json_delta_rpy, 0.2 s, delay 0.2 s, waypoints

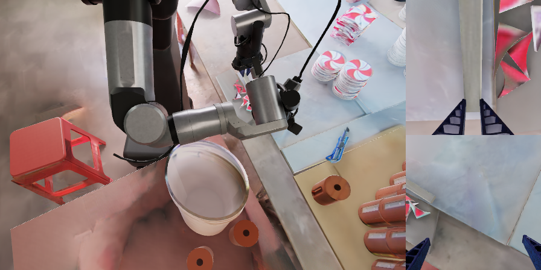R 376 -273 165, 34 47 -82, 81 -59 0, 103. L 288 8 33, 5 -1 -100, -93 -36 -4, 18. Camera 186 -665 850, -7 42 -91, 100 6 -5

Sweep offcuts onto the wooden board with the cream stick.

{"right": {"position": {"x": 0.1, "y": -0.2, "z": -0.1}, "rotation": {"roll": 0.0, "pitch": 0.0, "yaw": 0.1}}, "left": {"position": {"x": -4.1, "y": -2.3, "z": 0.9}, "rotation": {"roll": -0.3, "pitch": 0.2, "yaw": 0.2}, "grip": 0.00}}
